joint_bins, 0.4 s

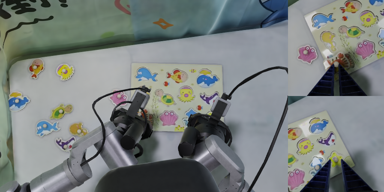R joints 3 -22 32 -129 21 92 -22, 293 -247 59, 51 -34 -79, -56 -83 0, 25. L joints -30 21 -54 -109 11 77 56, 337 -30 50, 44 -29 -85, -57 -82 -1, 11. Camera 123 -13 1134, 24 -4 -97, -15 -99 0

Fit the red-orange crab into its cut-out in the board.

128 128 128 128 128 128 128 65 131 125 122 137 124 119 128 0
